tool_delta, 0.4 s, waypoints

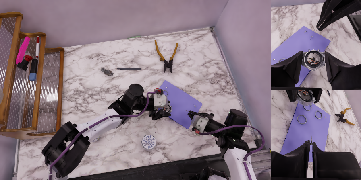R 235 787 217, -72 37 59, 34 -55 76, 5. L 134 770 237, 98 21 0, 0 0 -100, 49. Camera 891, -1 92 39, 100 1 0

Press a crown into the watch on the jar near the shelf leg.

R515506509499505488495 L501495516472499506458
